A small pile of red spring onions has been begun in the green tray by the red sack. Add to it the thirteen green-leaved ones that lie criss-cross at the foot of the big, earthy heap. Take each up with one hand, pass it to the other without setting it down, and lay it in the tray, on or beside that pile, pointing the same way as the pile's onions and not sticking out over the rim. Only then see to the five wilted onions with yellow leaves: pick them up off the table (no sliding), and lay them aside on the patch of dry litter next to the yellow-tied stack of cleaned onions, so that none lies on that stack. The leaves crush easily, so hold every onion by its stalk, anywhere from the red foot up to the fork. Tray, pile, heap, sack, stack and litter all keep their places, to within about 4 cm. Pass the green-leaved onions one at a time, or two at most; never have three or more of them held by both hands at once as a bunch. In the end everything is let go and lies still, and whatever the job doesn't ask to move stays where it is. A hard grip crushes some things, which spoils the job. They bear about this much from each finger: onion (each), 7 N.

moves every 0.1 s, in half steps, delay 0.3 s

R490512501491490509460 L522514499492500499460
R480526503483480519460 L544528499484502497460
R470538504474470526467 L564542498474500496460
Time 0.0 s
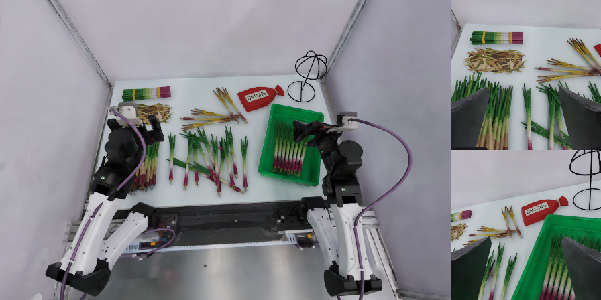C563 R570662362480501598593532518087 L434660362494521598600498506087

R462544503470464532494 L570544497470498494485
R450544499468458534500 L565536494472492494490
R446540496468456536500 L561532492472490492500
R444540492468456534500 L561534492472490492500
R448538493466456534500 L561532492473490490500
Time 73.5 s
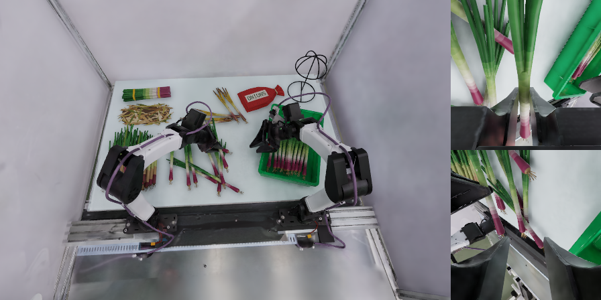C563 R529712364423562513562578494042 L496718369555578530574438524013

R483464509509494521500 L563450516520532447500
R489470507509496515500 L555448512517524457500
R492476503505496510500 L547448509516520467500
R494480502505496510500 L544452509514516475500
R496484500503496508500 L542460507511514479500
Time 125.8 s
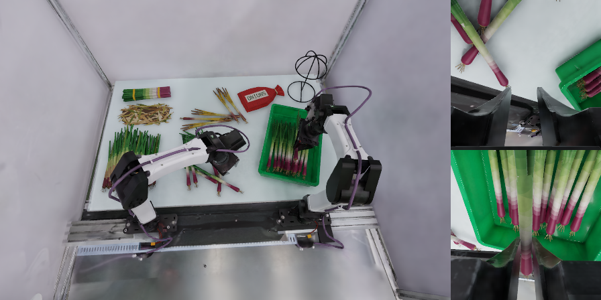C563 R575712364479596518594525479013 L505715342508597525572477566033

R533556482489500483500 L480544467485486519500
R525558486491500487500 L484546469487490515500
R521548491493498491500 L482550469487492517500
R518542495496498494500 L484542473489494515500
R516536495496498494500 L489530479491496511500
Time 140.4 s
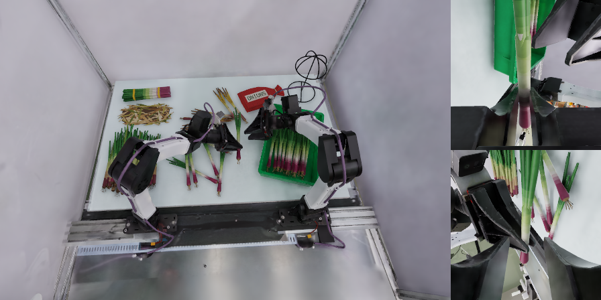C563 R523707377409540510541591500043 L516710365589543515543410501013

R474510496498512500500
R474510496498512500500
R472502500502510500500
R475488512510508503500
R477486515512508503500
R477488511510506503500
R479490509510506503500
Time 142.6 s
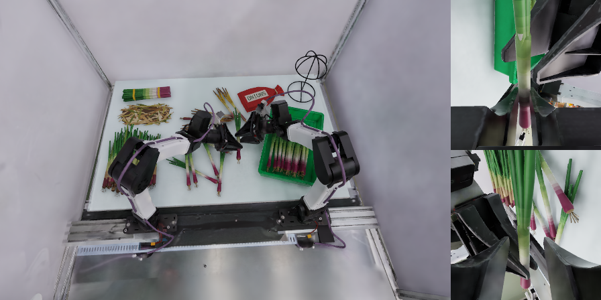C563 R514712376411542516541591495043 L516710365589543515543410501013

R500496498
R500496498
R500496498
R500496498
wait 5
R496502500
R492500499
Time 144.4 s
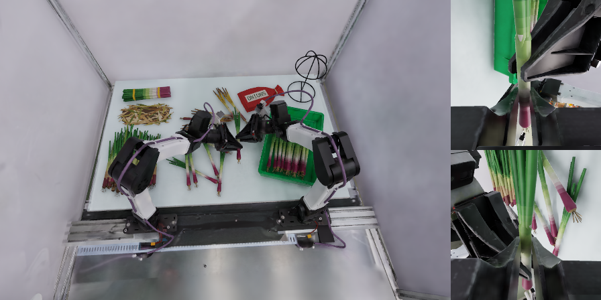C563 R513711375410542516542591495013 L516710366589543515543410501013

R500498506 L500500500500500502522
R500500506 L500500500500500502516
R500500504
hold
hold
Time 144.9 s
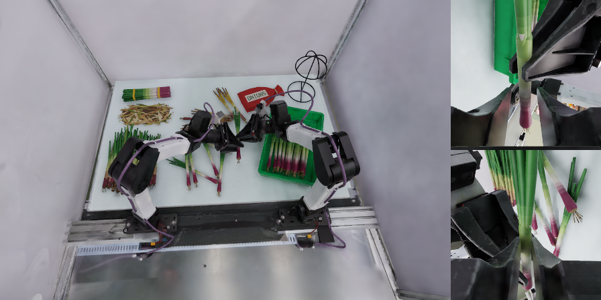C563 R513711376410541516541591495013 L516710366589543515543410501034

L500496502
L478486503
L454476501
R524502504500500498500 L442476502503496514500
R548502507500500494500 L440484500502492530500
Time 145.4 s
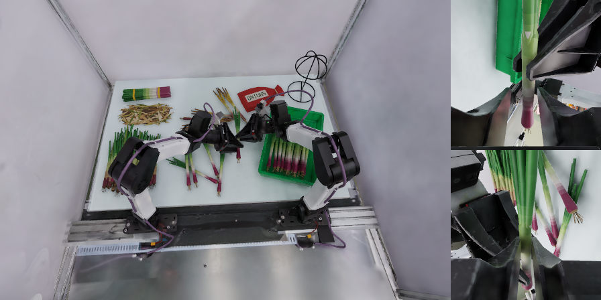C563 R513711376410541516541591495013 L516711365588544515544410502034

R566504506499502478500 L447502490499492544500
R578500505498504466500 L450516499497488552500
R576496499497502454500 L446526500494486558500
R577496491495502448500 L444534498492484560500
R583502487492504443500 L444534494492484562500
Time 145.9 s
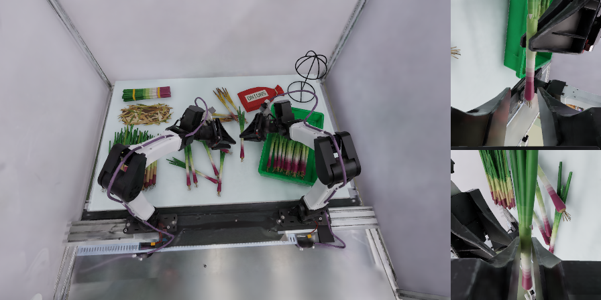C563 R519712378413546519545589493013 L507706367582553521554416503034

R589508484490506441500 L444534492490486561500
R593510482488506439500 L444534494490486561500
R593508482486506439500 L442536498488484561500
R593506482486506439500 L442548498484484563500
R595508482484508439500 L442558494480482565500
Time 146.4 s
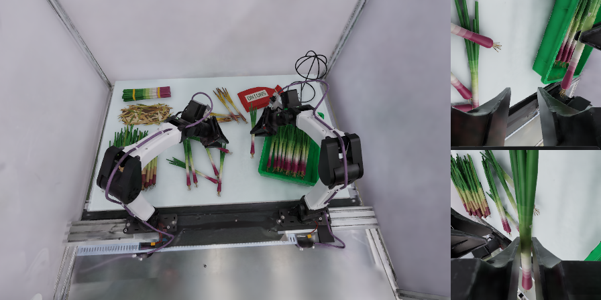C563 R531711381430568522568573490013 L498708369559576527577437511034

R598514480480508439500 L442562492478482565500
R600520481478508438500 L443558490478482565500
R597528482476508438500 L445558490478480563500
R598538480474510436500 L449558491478478563500
R590548480472510436500 L453572487480480553500
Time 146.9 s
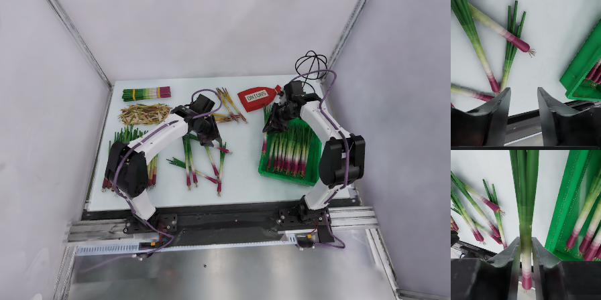C563 R544709383457587524587547484013 L491711371529592526592465520034

R584556479472508438500 L455584485483484543500
R563564480477506450500 L463568484488488531500
R547564479482504465500 L473550486491490521500
R532558478487502477500 L481536487493492516500
R524550478489500485500 L485532485493494514500
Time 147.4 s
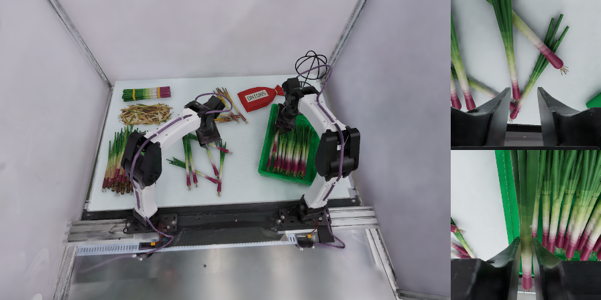C563 R558715384488598517596516475013 L485720372501598520595493530034

R517548481489500487500 L487532483491496511500
R513544485491500491500 L487532483491496511500
R511544485491500491500 L489528483491498509500
R511542481490500493500 L491520487493498508500
R511536481490500493500 L495508492
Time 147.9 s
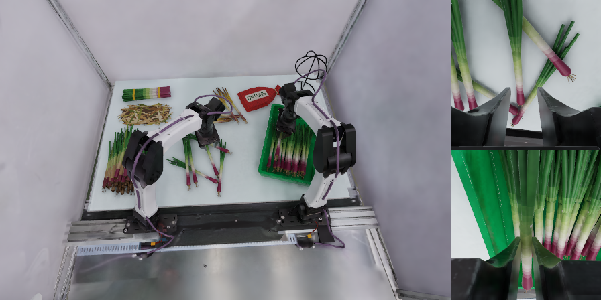C563 R562722383497599514596506474013 L483722372497598520595497532034

R509534481490500493500
R509534481488500493500
R509534479488500493500
R511534479489500491500
R512530477488500493500
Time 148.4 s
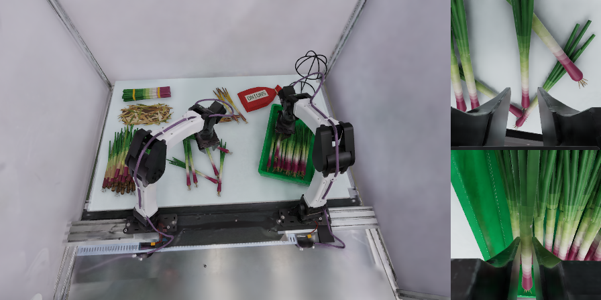C563 R562726384498599515596506474013 L482726370493598516594502533034

R512524477488500493500
R510522477488500493500
R510522477488500493500
R510522475488500493500
R512522475488500493500
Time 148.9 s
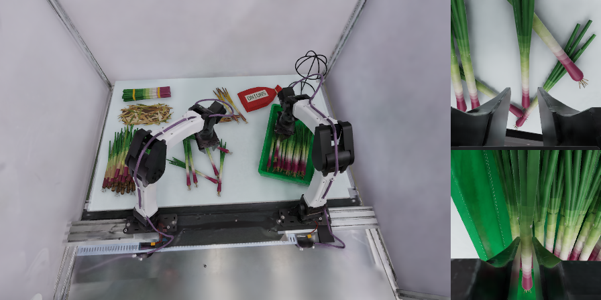C563 R562727384498599515596506474013 L482726370493598516594502533034

R510518477488500493500
R507510484492500495500
R505504490494500496500
R503498490
R501498492
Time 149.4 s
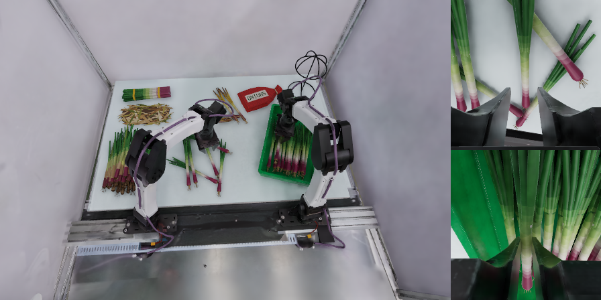C563 R562730382500599512596504474013 L482726370493598516594502533034

R500498494
hold
hold
hold
R500498504
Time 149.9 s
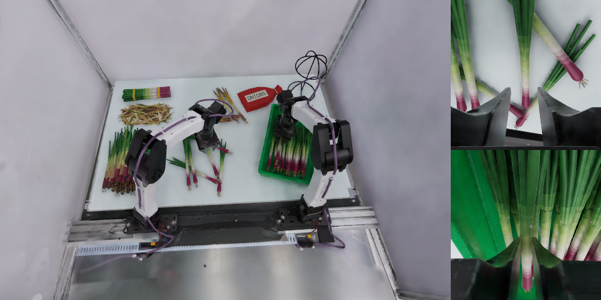C563 R563730381501600510597501474013 L482726370493598516594502533034

R498498504
R498498504
R500498504
R500498504
hold
R498498504
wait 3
R500498504502500502507 L502514500
R500498504502500502507 L502528500498500498500
R500488504502500500506 L502552500496500498500
R500478502 L506566504
R500478502 L507558509
R500466500 L509556511
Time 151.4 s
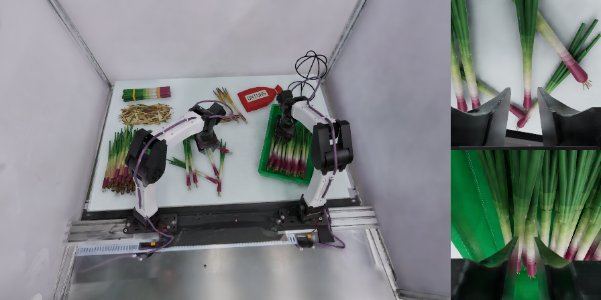C563 R563730381501600509596501474019 L481728369492599515594503533034

R500456496 L509548513
R500456496 L507540513
R500456496 L505534508
R503458490 L503528508
R503458490 L504526506
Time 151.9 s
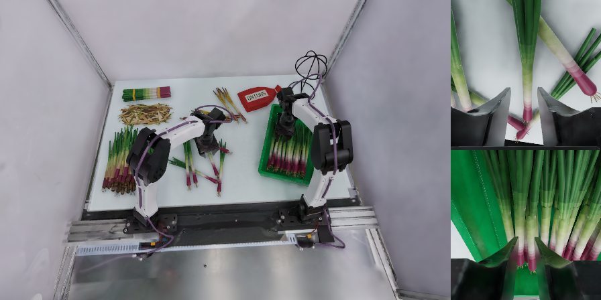C563 R563727382501599510596501474020 L481735368493599515594502533034

R501458492 L502526504
R500460494 L502528502
R500462494 L500526502
R500468494 L500528502
R500474494 L502530502
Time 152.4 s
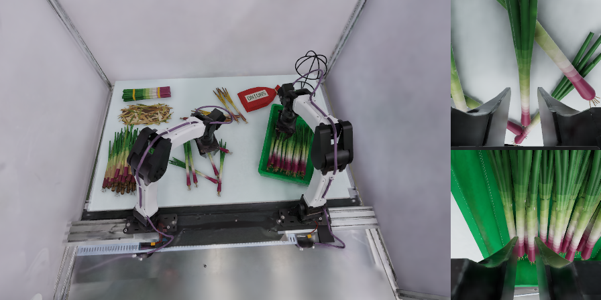C563 R563722382502600508596501473020 L482736369494598516594500533034

R500476494 L502532502
R500476496 L502534504
R500476498 L502530504
R500478498 L502528504
R500482500 L502524502
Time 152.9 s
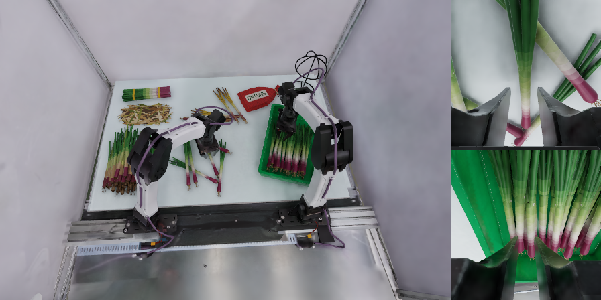C563 R563721381502600508596500473020 L482737369494599516594501533034

R500492500 L500522502
L500522502
R500504500 L500522502
R500504500 L500520502
R500504500 L500512502
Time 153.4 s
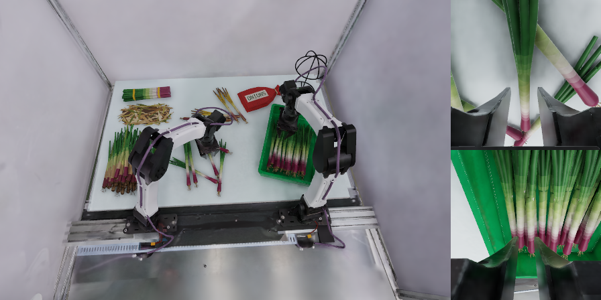C563 R563717381501599511596502474020 L482738369494599516594501533034

R500504500 L500504502
R500504500
R500504500
R500504500
R500504500
R502504500
R502504500
R502504500
R500504500
R500504500
R500504500
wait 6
L498502502500498500478
L498502502498498500478
L498500502498498500483
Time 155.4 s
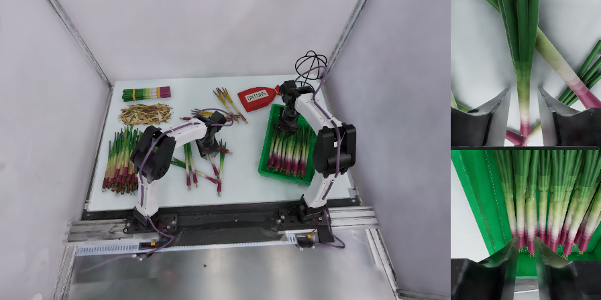C563 R563717381501599511596502474020 L482741369493599514594502533034

hold
hold
hold
hold
L500490498
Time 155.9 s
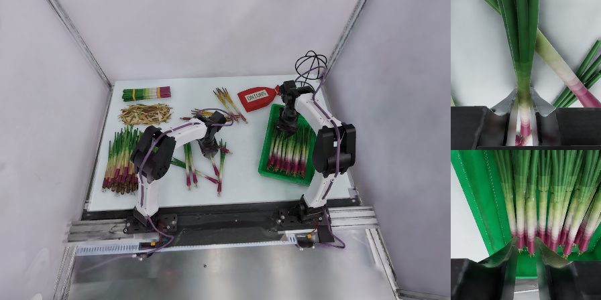C563 R563718381501599510596501474020 L483741369494599515594501533013

L500480496
R494480498500498504523 L502462494
R486458495501498508523 L504444494
R469452488507494522516 L510422499507502492500
R449452481509490539500 L512406499509504485500
R436458470513488551500 L518402499514508471500
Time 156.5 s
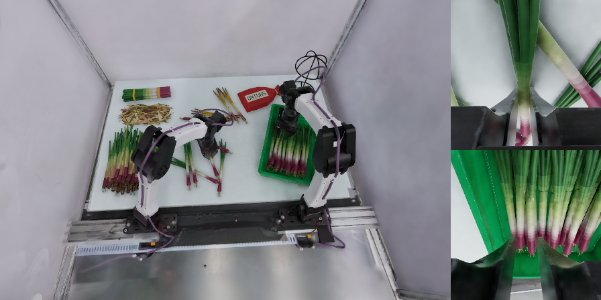C563 R563717381501599510596501474034 L482740368492599512594503533013

R428460465516484559500 L526398504521512457500
R424464469518482561500 L533406510523514449500
R419468477520480563500 L537424512522516445500
R419470481520480565500 L547438521522518443500
R419468483520480567500 L555446524522520441500
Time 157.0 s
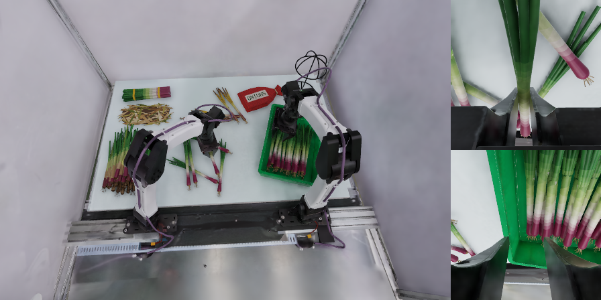C563 R556713377483598513595519476043 L484729366503599513595493531013

R421464483519480569500 L562446526524520439500
R421458485521480570500 L568442531526520438500
R421456485519480571500 L570438535526518434500
R421454485519480571500 L572436537526518434500
R421452483517482571500 L570432537527518432500
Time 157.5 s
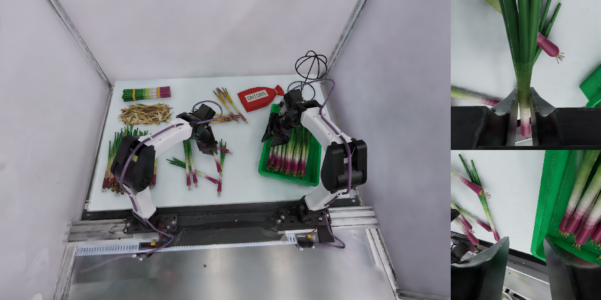C563 R544713371452587514585549484043 L490725367531594516591466524013

R421450481517482573500 L572428537527520432500
R421444479515482573500 L572428533527520432500
R421440479515482575500 L570430533523518431500
R439440486516484559500 L570438529521518431500
R456442491515486543500 L564446528516516435500
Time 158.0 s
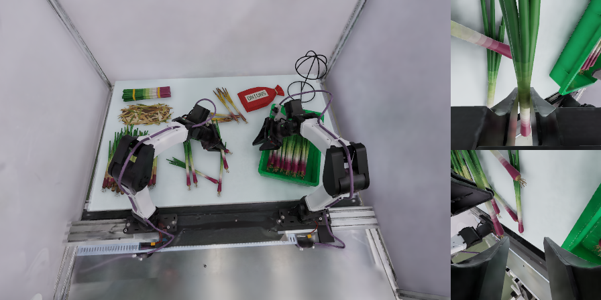C563 R533714367426566513565575491043 L499722370560578518577438515013

R476444498516488529500 L551450521514514447500
R486452497515490523500 L543446521515510459500
R488460493513490519500 L537442518514508469500
R491464491511492517500 L533446518514506475500
R493468489509492513500 L531452516513504479500
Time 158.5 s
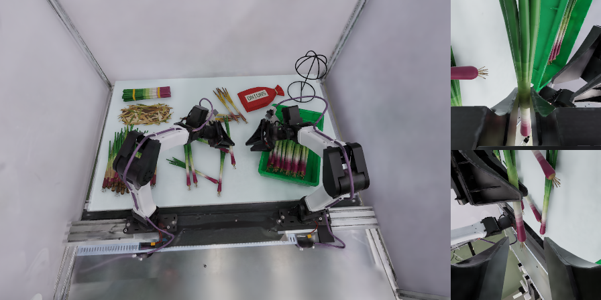C563 R525711366413548512548588494043 L509719373581557515556418508013

R497478490505494510500 L533452516513504481500
R499490492502496506500 L533448520515504481500
R500502494 L535444518515506481500
R500506496 L535446514515506483500
R502506500 L529450510515506485500
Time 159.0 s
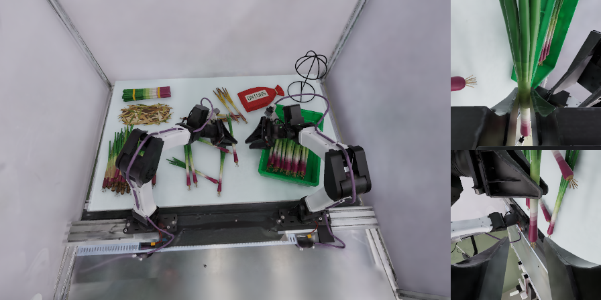C563 R523706366409541511541591501043 L511717375585551515550414509013

R502504502 L526452506515506485500
R502504502 L522454505515506487500
R500504502 L520454507515506487500
L520456505515506487500
R502504502 L518458505513506489500
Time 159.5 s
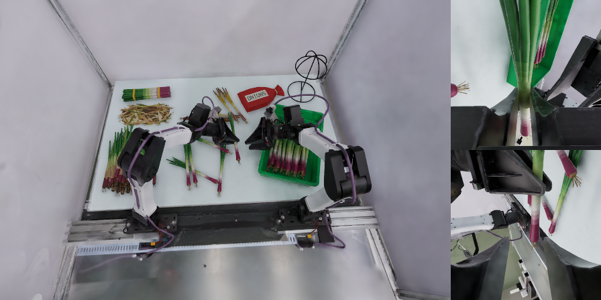C563 R523706365409540510540592501043 L513716377586549516548413509013

R502504502 L514466505511504491500
R502504502 L508476503508502495500
L502484502
L498492500
L498494498
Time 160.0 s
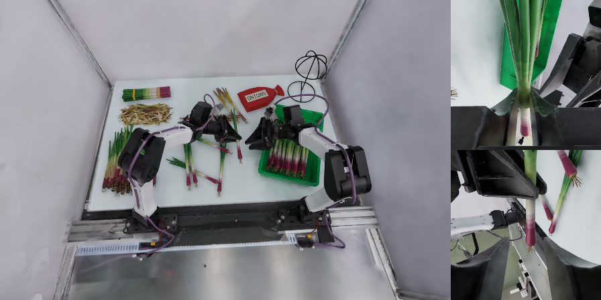C563 R523706365409540510540592501043 L516712377588544516544411503013

L498494498
L498494498
L498494498
L498496498
hold
L498506498
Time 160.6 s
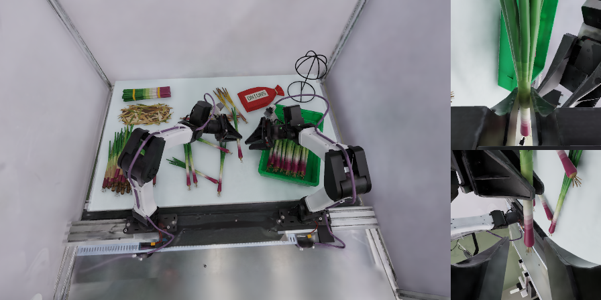C563 R523706365409540510540592501043 L516711378589543516543410502013

L498508498
L498508500
L498510500
L498508500
L498508500
L498508500
L498508500
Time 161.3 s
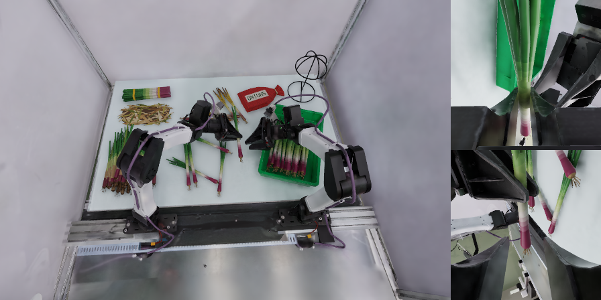C563 R523707365409540510541591501043 L516710378589542517543410501013

L498508500
L498508500
L498506500
L498506500
R484502505502498500500 L498506500
R469504508504496500500 L498506500
R471504510506496500500 L498504500
R467502512508496501500 L498504500
R471496516510498503500
R471496516512500503500
R471494514512500503500
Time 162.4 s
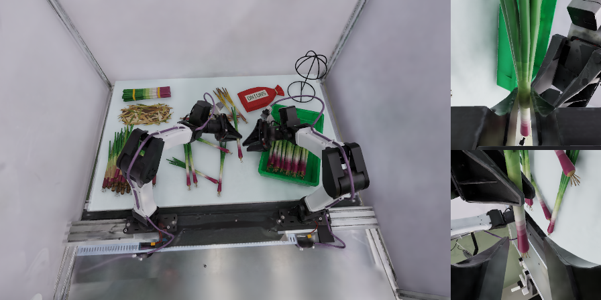C563 R521709364409542507542591499043 L516710377589543517544410501013

R475494514510500503500
R477496515510502503500
R477500513508502503500
R479500511508502505500
R485498509508500505500
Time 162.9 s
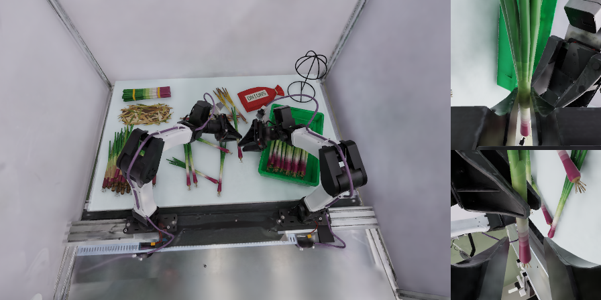C563 R516710365409542507542591502043 L516710377589543517544410501013

R491498507506500502500
R496500506
R496498504
R496498504
R496498504
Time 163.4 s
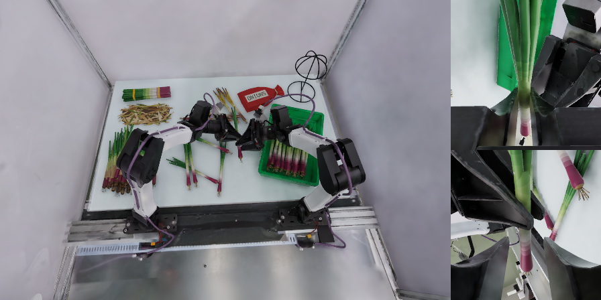C563 R514711366409541508542591503043 L516710377589543517544410501013

R496498502
hold
hold
hold
hold
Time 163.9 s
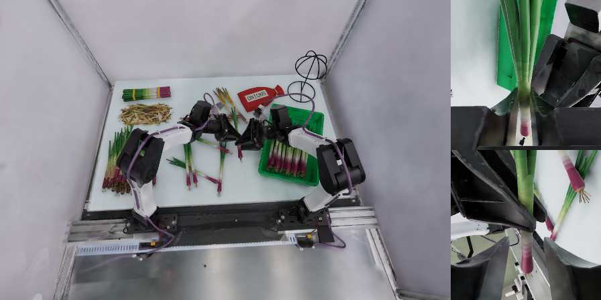C563 R514710366409541508541591505043 L516710377589543517544410501013

hold
R500504498
R500506498
R500506498498500500469
R500506498498500500469
R500504500500500500478
hold
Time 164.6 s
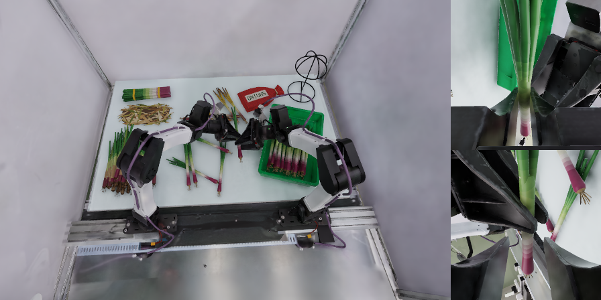C563 R513710366409540509541591505038 L516710377589543517544410501013

hold
hold
L502500500498500500522
L502500500498500500522
L502500500498500500516
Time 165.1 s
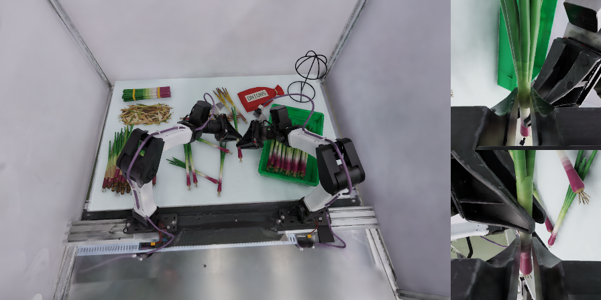C563 R513711366409541509541591505013 L516710377589543517544410501013

hold
hold
hold
hold
L478488499
L454476497
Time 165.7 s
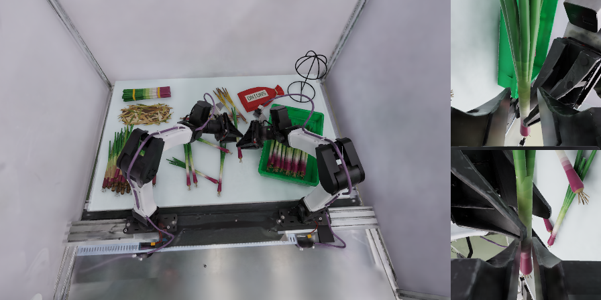C563 R513711366409541509541591505013 L516711377588544516544410501034

R526500498500502498500 L431476489501500514500
R552500497500502494500 L413474482504498528500
R578500495499506480500 L408474472507498541500
R597496492500510466500 L408480468507498551500
R599488487501510456500 L408492470506498555500
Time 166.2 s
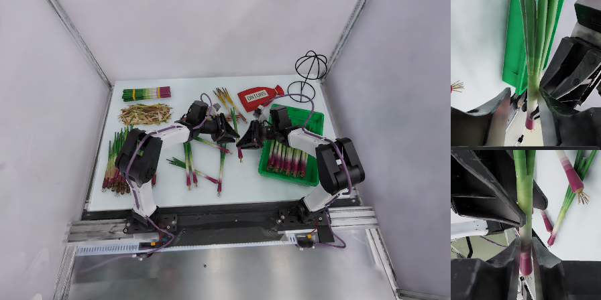C563 R514711366409541509542591504013 L511712377587547516547412505034

R597480490505510448500 L404502472506498559500
R601482491504510444500 L398508467504496560500
R607492487498512442500 L396508467502496562500
R611496483494512439500 L394502469504494560500
R613496481492512439500 L394498471504494560500
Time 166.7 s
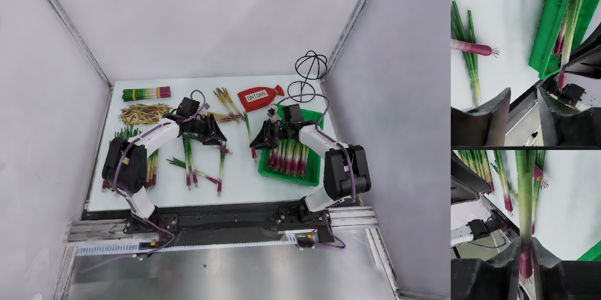C563 R529712367420558515559581499013 L496711372571569516569428506034

R613492481492512439500 L392498471504494560500
R615490482492512439500 L392498471502494560500
R615488482490512439500 L392498473502494560500
R617484482490512439500 L390500473502494562500
R618486480488512439500 L394508473500496562500
